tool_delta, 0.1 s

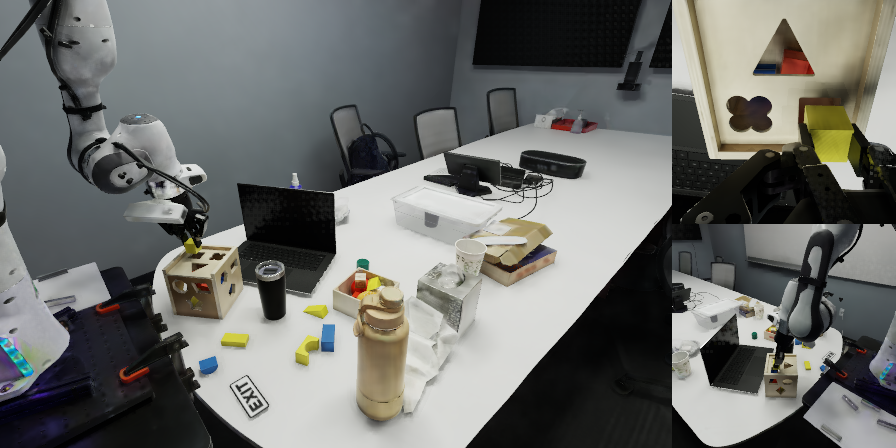R -390 454 841, 5 97 23, -99 1 16, 30. Camera 629, -1 44 90, 100 2 0

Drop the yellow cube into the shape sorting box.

R497500517500501500470
